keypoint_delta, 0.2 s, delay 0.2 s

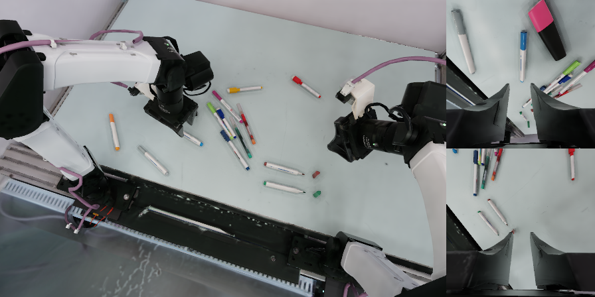R 260 564 265, -43 73 53, 79 2 61, 34. L -111 641 343, -15 99 8, 54 1 84, 38. Camera 712, 0 92 40, 100 0 0

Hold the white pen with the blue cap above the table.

R523454542433411497414392525 L500500500502500504498500496
